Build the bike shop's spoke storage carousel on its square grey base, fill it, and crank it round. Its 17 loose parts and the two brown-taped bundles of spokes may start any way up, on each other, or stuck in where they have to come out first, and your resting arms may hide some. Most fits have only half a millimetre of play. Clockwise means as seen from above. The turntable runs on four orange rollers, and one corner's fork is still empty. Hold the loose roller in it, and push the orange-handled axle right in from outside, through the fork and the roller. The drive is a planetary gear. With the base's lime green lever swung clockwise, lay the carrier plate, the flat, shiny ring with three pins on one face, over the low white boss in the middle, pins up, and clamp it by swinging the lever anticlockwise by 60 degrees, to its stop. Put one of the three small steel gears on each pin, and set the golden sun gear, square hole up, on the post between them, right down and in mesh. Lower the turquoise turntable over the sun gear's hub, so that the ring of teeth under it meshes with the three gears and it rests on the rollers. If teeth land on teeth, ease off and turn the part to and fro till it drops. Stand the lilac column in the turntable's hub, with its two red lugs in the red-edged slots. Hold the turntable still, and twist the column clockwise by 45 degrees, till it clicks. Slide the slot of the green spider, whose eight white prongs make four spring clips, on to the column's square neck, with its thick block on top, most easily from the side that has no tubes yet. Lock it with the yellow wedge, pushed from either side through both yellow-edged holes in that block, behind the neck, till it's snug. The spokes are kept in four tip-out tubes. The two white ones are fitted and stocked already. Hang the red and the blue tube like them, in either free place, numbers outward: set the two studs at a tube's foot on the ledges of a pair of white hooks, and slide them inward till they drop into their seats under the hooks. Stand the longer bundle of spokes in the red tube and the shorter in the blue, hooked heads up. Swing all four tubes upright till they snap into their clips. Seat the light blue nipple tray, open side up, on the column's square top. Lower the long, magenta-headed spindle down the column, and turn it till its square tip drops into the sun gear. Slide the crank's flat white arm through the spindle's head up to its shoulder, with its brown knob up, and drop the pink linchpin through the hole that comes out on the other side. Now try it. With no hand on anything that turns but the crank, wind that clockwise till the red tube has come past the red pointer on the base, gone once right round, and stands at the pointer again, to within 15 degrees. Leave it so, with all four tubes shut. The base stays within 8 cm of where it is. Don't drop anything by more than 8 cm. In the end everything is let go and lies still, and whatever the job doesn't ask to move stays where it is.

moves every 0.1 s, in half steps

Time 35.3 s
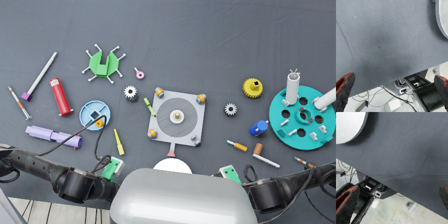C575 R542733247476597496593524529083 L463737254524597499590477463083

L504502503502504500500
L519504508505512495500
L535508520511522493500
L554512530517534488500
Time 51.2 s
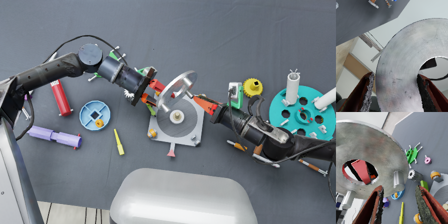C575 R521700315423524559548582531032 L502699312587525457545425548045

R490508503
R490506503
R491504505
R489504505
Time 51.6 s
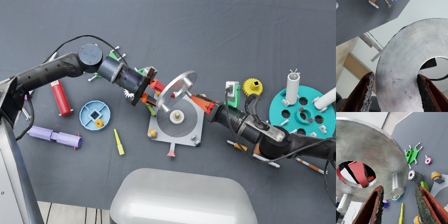C575 R519701316423524559548582530032 L502699312587525457545425548045

R489504505
R491504505
R492504503
R492502503
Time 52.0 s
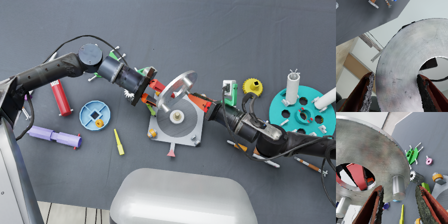C575 R517701318422524559548582531032 L502699312587525457545425548045

R492502503
R493504505
R493504505
R493502505
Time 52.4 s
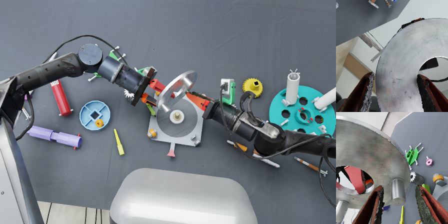C575 R516702319423524559548582530032 L502699312587525457545425548045

R492502503
R492502503
R492502503
R492502503
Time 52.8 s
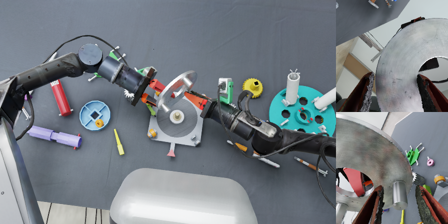C575 R515702319422524559548582531032 L502699312587525457545425548045

R494502503
R496502502
hold
hold
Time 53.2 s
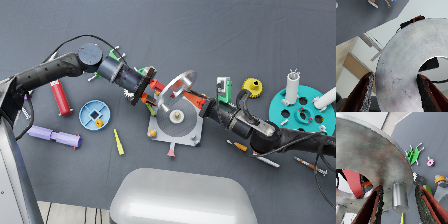C575 R514702320422524558548582531032 L502699312587525457545425548045

hold
hold
R502502500502500500468
R502500500502500500468
R500500500500500500482
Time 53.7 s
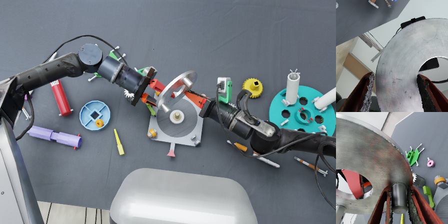C575 R514702320423523559548582531014 L502699312587525457545425548045

R500500498500500500486
R500500498500498500486
R500500500500498500486
hold
hold
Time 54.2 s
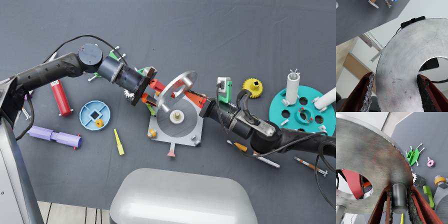C575 R514702320422523559548582531014 L502699312587525457545425548045

hold
hold
L500500500500500500514
L500500500500500500513
L500500500500500500510
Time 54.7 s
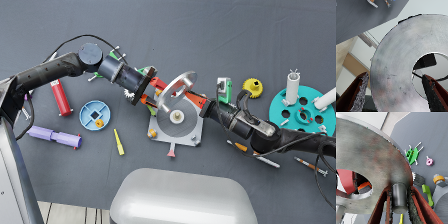C575 R514703320422524558548582530014 L502699312587524457545425548056

R500496500 L500506498
R500496500 L498506498
R498496500 L498506498
R498496500 L500506498
R500496500 L500504498
L498504498
L498504500
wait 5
L496500502
L493498505
